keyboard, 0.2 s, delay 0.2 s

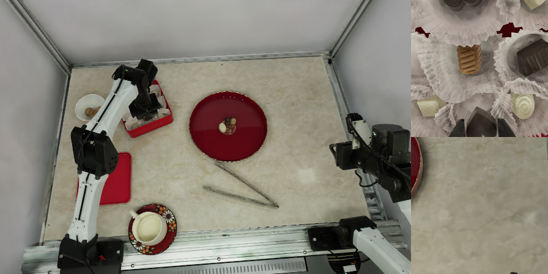R 397 720 280, -10 78 62, 99 1 15, 44. L -218 874 463, -1 100 0, 93 1 37, 27. Camera 927, 0 92 40, 100 0 0

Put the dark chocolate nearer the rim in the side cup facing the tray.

L> x2
